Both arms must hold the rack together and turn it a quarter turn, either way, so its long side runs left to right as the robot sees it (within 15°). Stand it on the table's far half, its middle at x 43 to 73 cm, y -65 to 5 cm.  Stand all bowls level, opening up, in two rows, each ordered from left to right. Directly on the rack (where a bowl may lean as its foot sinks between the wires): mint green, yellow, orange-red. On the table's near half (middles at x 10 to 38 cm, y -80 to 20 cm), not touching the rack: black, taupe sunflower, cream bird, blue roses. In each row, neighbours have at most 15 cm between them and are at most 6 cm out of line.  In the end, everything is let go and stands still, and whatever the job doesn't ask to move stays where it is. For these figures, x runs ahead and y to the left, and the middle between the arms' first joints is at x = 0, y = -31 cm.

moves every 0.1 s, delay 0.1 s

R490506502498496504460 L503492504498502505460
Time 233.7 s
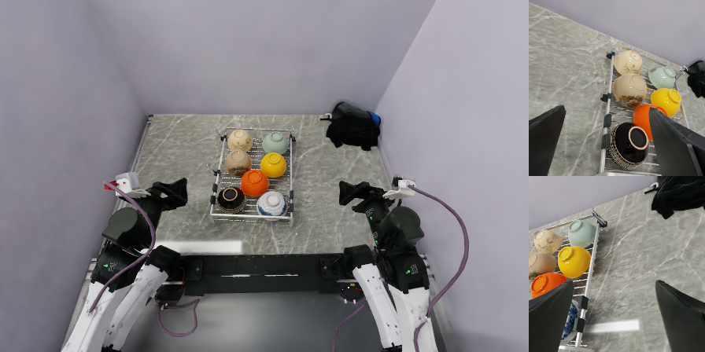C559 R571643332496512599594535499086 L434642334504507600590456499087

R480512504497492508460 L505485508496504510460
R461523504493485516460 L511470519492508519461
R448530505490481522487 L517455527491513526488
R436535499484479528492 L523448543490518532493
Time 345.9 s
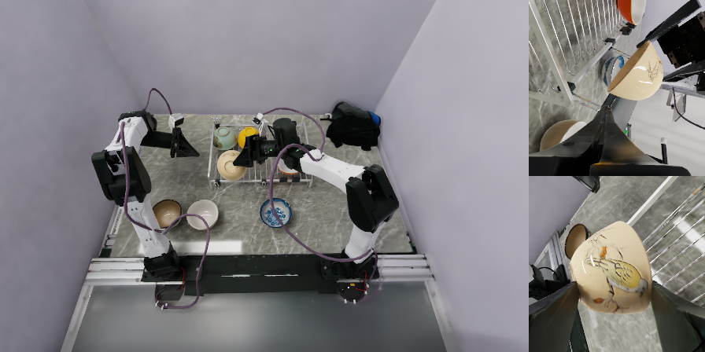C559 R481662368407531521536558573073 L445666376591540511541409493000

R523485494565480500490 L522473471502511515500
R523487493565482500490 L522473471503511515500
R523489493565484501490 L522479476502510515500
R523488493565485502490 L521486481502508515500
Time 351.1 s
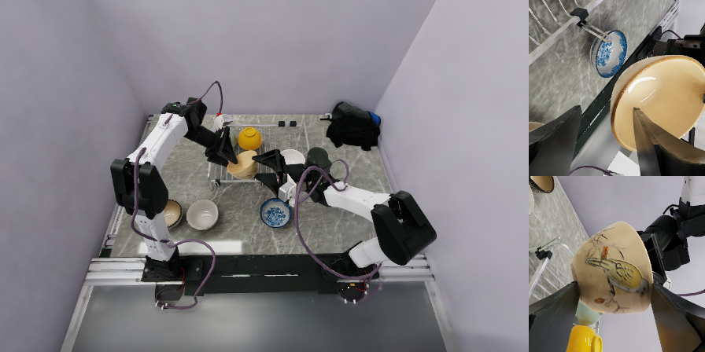C559 R495649348400499491498404528073 L477660362578562490559423477054

L501495500505499504500
L501496499505500504500
L501496499505500504500
L501497499504500504500
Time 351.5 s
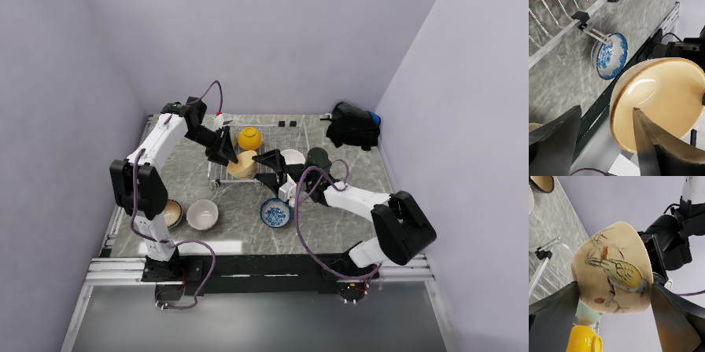C559 R495649348400499491498404528073 L478659362577563492560424475054

L500498500503500503500
hold
L499501502
hold
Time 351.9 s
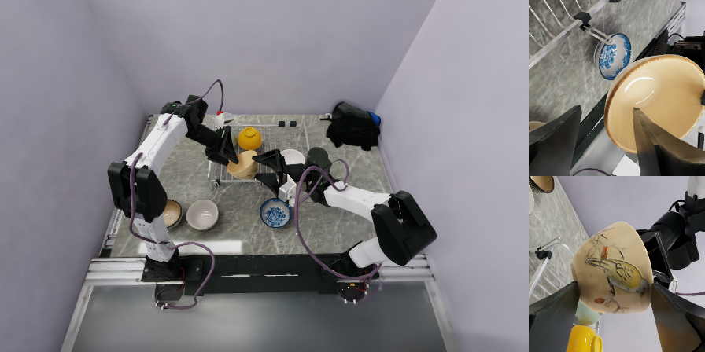C559 R495649348400499491498404528073 L478658362575566494562426473054

hold
hold
L501500501500500499460
L501500501500500499460
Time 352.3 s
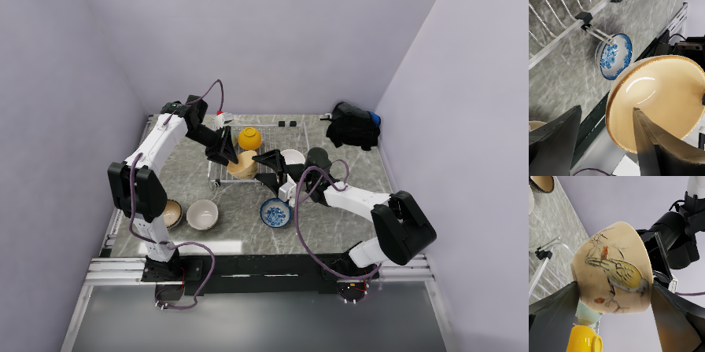C559 R495649348400499491498404528073 L478658362575566494562426473044

L501500501500500499460
L501500501500500499484
L501500501499500499491
hold
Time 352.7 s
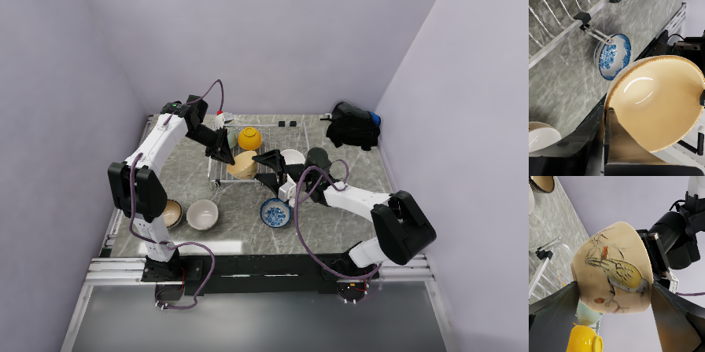C559 R495649348400499491498404528073 L478658362575565494562426473006

hold
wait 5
R500500500500500500514
R500500500500500500514
R500500500500499500513
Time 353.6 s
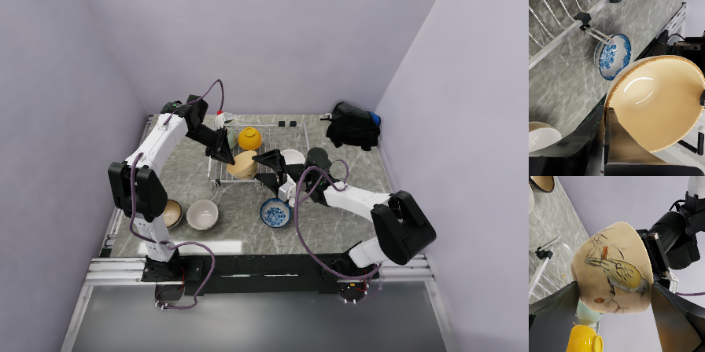C559 R495648348400499491499404527084 L478659362575565493562426474006

R500502500 L500498499
R500502500 L500497499
R500502499 L500497499
R500502500 L500497499
R511502501 L500497499
R522502502 L500497499
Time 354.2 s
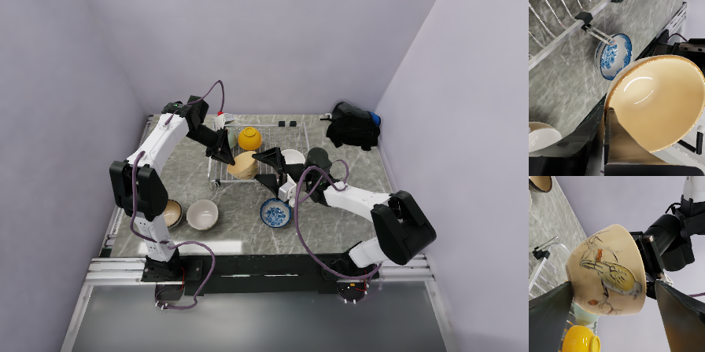C559 R495648348400499490499404526086 L478659362575566493562426474006

R541503507497500498500 L500497499
R556503509495501498500 L500497498
R553510511480504496500 L503498490499499504496
R543519513466505494500 L506499482496497508496
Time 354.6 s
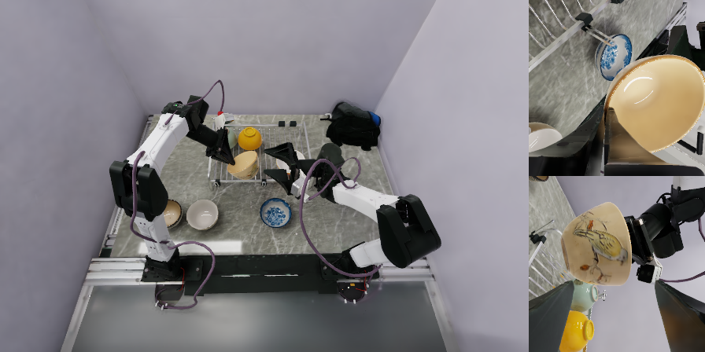C559 R509645353400498494500403525086 L478659362575566493562426474006

R532524514453506493500 L509502468493492517496
R529525516447508493500 L512504453490488523496
R528520517446511494500 L510507443490481530496
R528517515445512495500 L504510441491475534496
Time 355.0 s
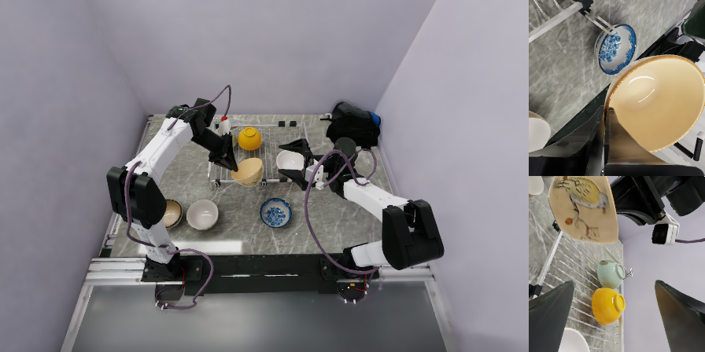C559 R518649359400502501499419558086 L482659350564577492575436480006

R528518511443513497500 L495514447496468535496
R529516509443513498500 L488517453501463535496
R529514506443514499500 L480520463507458532496
R528512504443515500500 L476520472514456529496
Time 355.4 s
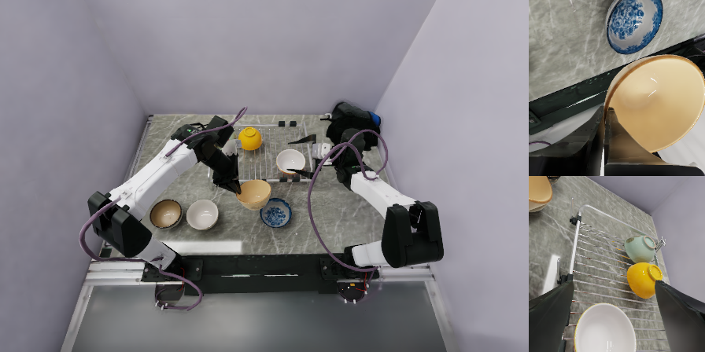C559 R526651363401506511506452588086 L482661330538593502593462500006

R527511501443515501500 L472521484520454522496
R526512498443516502500 L471522494526453517496
R526509496443516503500 L473532507529456510496
R525507494443517504500 L476540517531459505496
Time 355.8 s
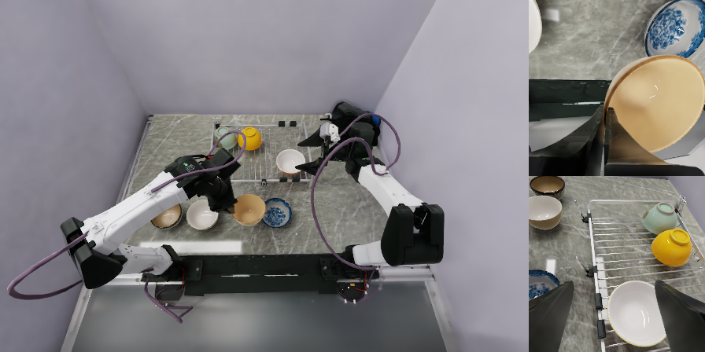C559 R533651365403511520519496598086 L475667319516595526594477527006

R525504493444517505500 L484550526525469502496
R524503491444517506500 L492554530520478501496
R523501489444517507500 L500547531516486499496
R522499488444517508500 L503540529514491498496
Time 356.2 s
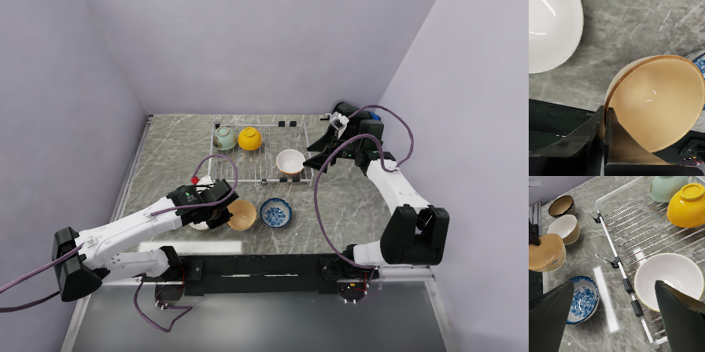C559 R540650364406517528533539586086 L470685319505592539588477542006

R521498487444517509500 L503528526512493499496
R520496487445518510500 L503521523511494500496
R519494485445518511500 L501512522510494501496
R519492485446519512500 L498508519509494501496
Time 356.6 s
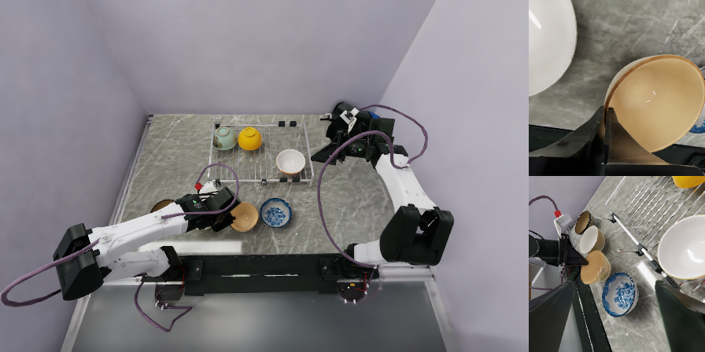C559 R546647362409523534539574555086 L472692321508591542586473542006

R516491486450517511500 L496505517509494502496
R514492487455515511500 L494504516508494503496
R509495489464512509500 L492504515508494504496
R507498490471509508500 L492504515507494504496
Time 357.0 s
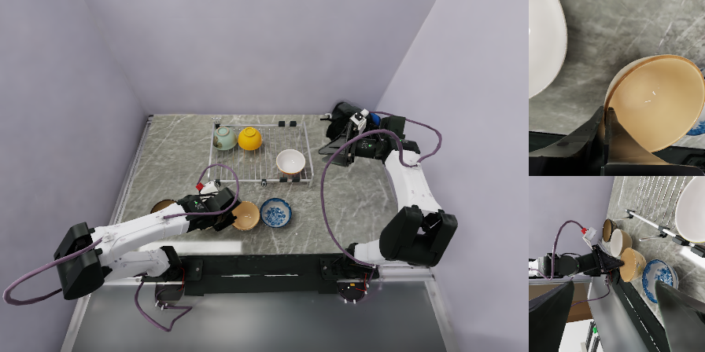C559 R551643359411528537537591518086 L473692322509590543586471542006

R505501493479506505500 L492504513507495504496
R504501495486504503500 L493503511505496504496
R503501497490503502500 L495500507504497503496
R503503498492503502500 L497499505503498501496
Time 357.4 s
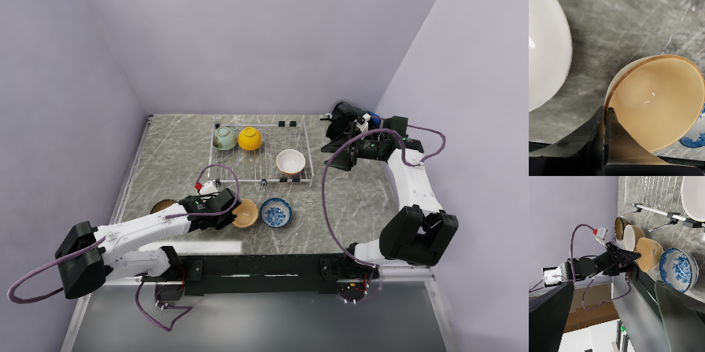C559 R551642358412530537534594505086 L471694325505588547585472544006

R503502499494502501500 L499499502
R503502499495502501500
R502503499496502501500
R502502499497501501500
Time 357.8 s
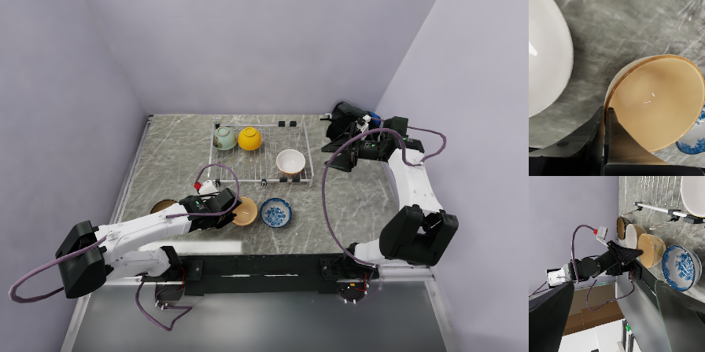C559 R552642358412530537533594502086 L471693326504587549584471545006

hold
hold
hold
hold
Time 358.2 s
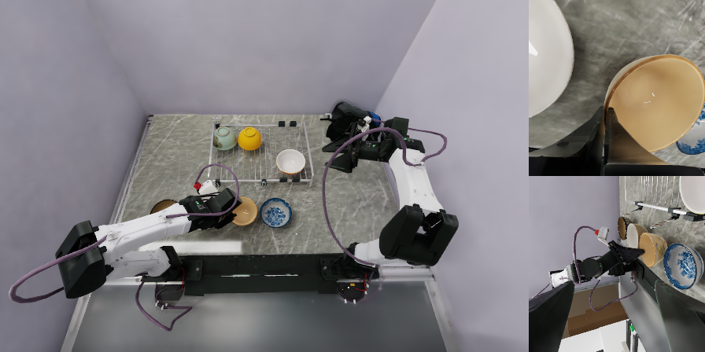C559 R552643358412531537533594499086 L471693325503587549584471545006

hold
L499502498500501500496
L498505498501502499496
L498507497
L499508498502502498496
L502504500502503498496
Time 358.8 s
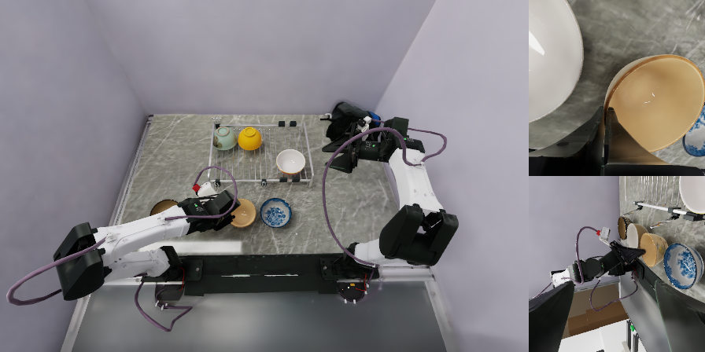C559 R552643358412531537533594499086 L469696324504587549584471545006

L503504502502502498496
L504504502
L504506502
L503508501
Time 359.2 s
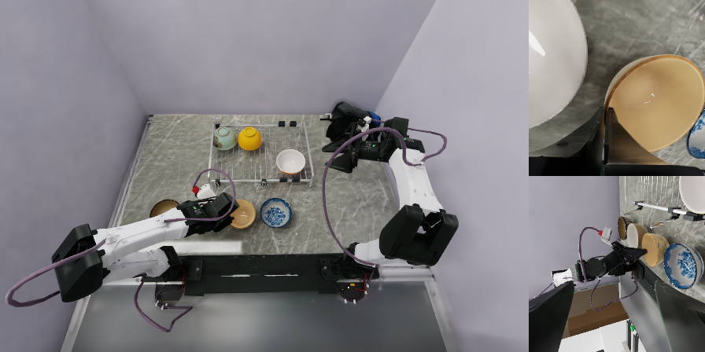C559 R552643358412531537533594499086 L470697324505586551584468545006

L501511501
L500513499499502502496
L500500500500500500496
L500500500500500500496
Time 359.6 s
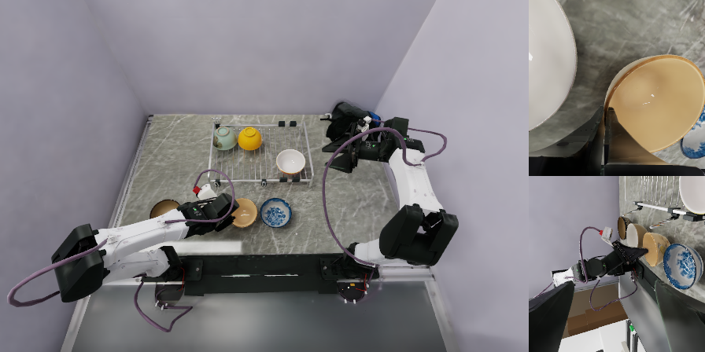C559 R552643358412531537533594499086 L471697326508585553583465544006

hold
hold
L499500499500500501540
L499500499500500501540
L499501499499500501534
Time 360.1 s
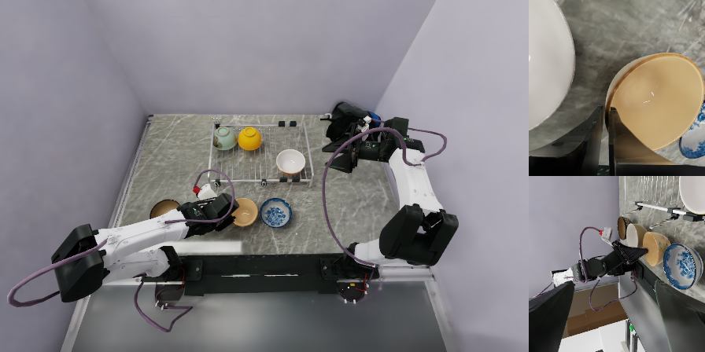C559 R552643358412531537533594499086 L471697326509584553582464544042

L497502499
L498503499
L498502498
L498502498
L497492497
L497481495
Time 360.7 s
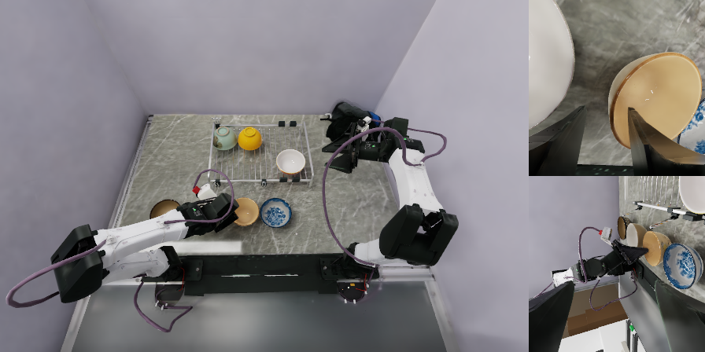C559 R552643358412531537533594499086 L471697325508585553582464544044

L498459495
L500439496
L506427507502503500500
L510427514502505504500
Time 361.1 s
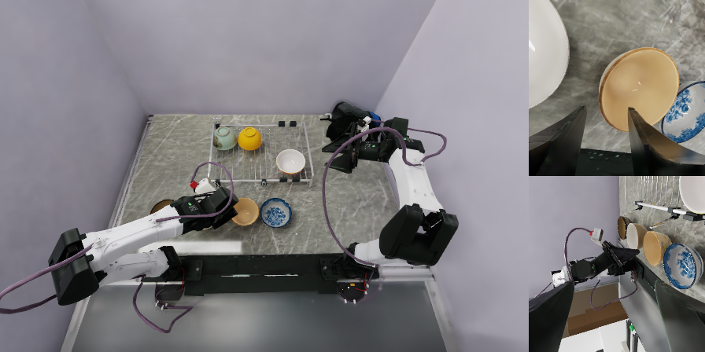C559 R552643357412531537533595499086 L473681327510583554581462544044

L516437529502508508500
L520448541502511512500
L521459554503513513500
L522463560504515513500
